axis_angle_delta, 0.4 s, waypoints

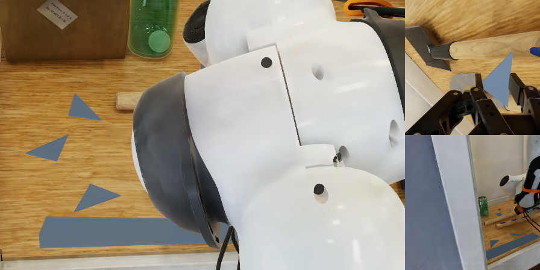R 669 -177 70, 10 -67 -73, 53 66 -53, 37. Camera 3 202 870, 62 -18 -77, -11 -98 14

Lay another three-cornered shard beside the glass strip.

position: 0.5 6.6 -0.8; rotation: 0.78 0.58 0.23 1.3; gripper: 0.0
